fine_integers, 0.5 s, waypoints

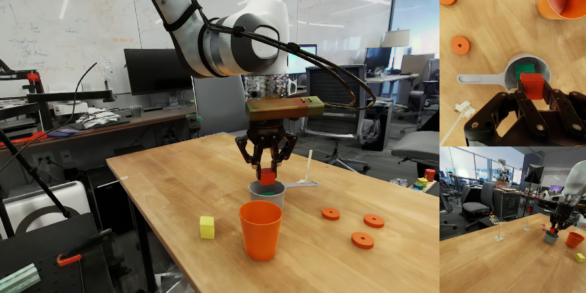R 559 18 96, 0 -1 -100, -89 46 0, 33. Camera 207 -354 326, 50 81 -30, 84 -54 -6
55855,1820,9639,16218,-26834,59,3279

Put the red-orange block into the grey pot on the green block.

55976,1731,6563,16278,-26837,67,0
